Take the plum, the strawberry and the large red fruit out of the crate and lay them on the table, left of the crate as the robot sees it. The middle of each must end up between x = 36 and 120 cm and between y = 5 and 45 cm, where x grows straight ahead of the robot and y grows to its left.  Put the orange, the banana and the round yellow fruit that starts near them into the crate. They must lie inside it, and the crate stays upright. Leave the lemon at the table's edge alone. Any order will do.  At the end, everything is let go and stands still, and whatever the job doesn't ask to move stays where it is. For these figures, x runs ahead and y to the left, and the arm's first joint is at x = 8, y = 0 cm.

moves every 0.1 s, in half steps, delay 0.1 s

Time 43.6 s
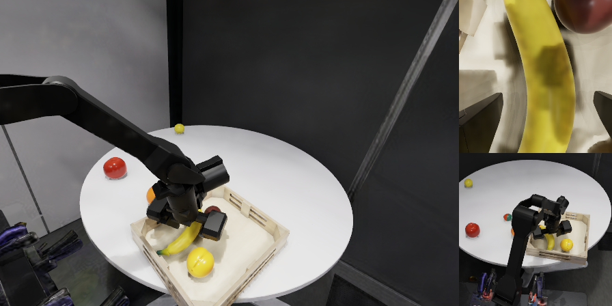C528 R488610347511595528596498470089

R513452520504554502500
R513466525505568504500
R516470525505568504500
R515478524503566505500
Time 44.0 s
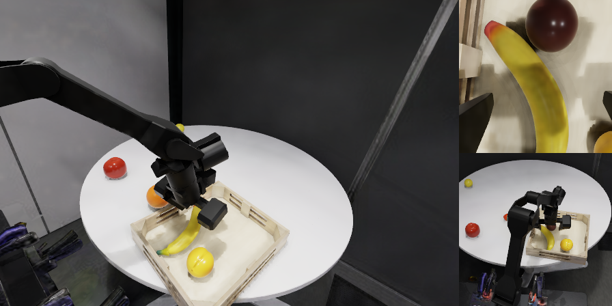C528 R492602351521595524576500435086

R517478527505566504500
R517482527505566504500
R518482529505568504500
R520482532505564504500
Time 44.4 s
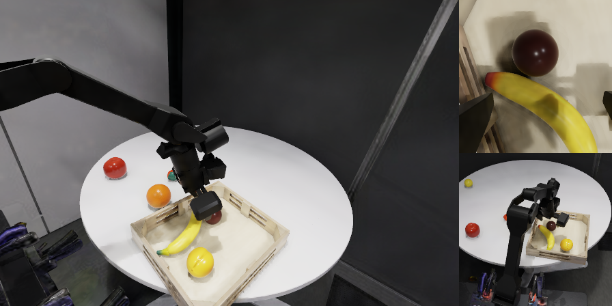C528 R496598356528595514538502408086

R520480535505560504500
R511490521502534503500
R504496507500512500500
R502504499
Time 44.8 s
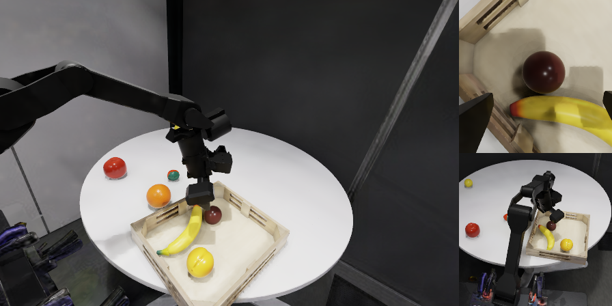C528 R499596360530595508513504401086

hold
hold
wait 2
R507524503500500500493
R516546507500500500493
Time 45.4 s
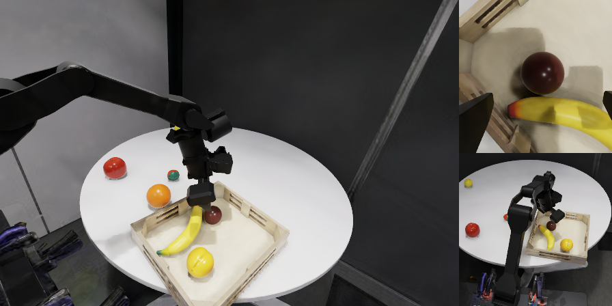C528 R499598360530595508513504401079

R522566505
R525572506
R519558507
R513546506
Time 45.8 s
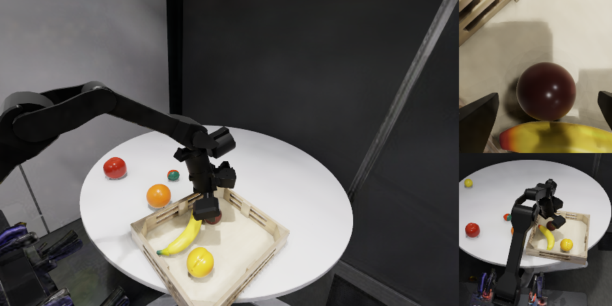C528 R503611361530595507513503401078

R508522505
R504506502
hold
hold
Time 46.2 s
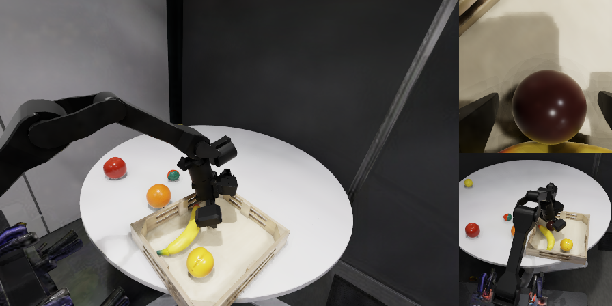C528 R504614361530595507513503401078

hold
R498500501500500500463
R501498502500500500463
R500500500500500500477
R500500500500500500492
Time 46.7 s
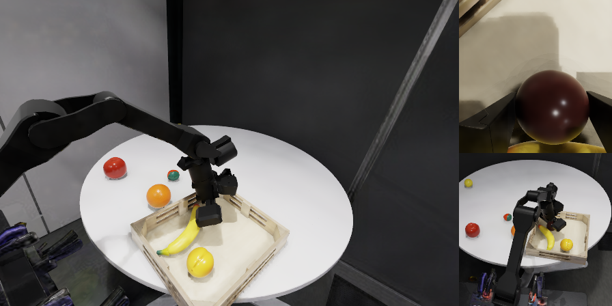C528 R504614361530595507513503401049

R498502501500500500493
R500500500500500500493
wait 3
R497472502
R492444503
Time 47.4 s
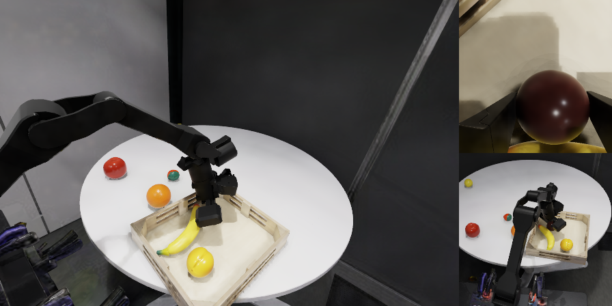C528 R504613361529595507513503401049

R467422516502484499490
R444416528502470499490
R421438540499450498490
R413456545497436499490
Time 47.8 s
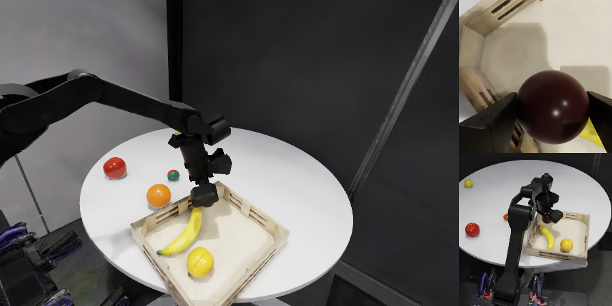C528 R495597367529595513531504405049

R412476544497430499490
R416482543499430498490
R420490541499430498490
R422494542498430497490
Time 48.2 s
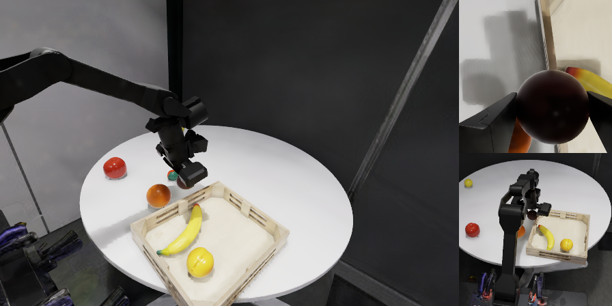C528 R477593377519595524572503431049

R421498543498430497490
R421500540499430498490
R418504542499430498490
R416508546499430498490
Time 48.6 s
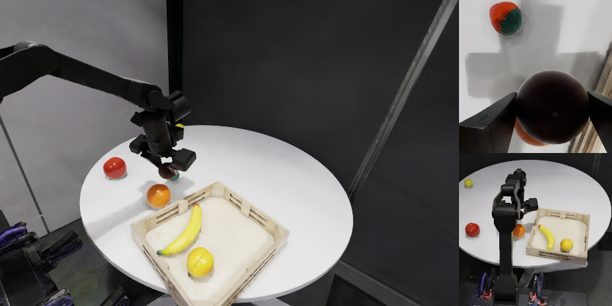C528 R461593386506595530596502474049

R410524549498432497490
R405538552499432498490
R421566543499454498490
R438582537500476500490
